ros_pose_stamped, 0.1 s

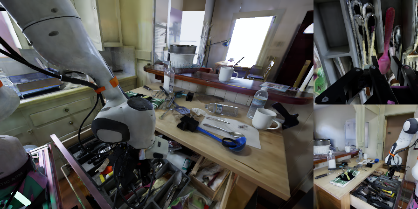R 354 -260 -80, 1 3 -100, 6 100 3, 27. Camera 177 -527 415, 60 66 -45, 75 -66 3
pose: {position: {x: 0.3542, y: -0.2597, z: -0.0801}, orientation: {x: 0.030, y: 0.999, z: 0.013, w: 0.005}}
gripper: {position: 0.0270}

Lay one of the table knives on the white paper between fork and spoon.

pose: {position: {x: 0.3708, y: -0.2721, z: -0.0842}, orientation: {x: 0.022, y: 1.000, z: -0.001, w: 0.016}}
gripper: {position: 0.0265}
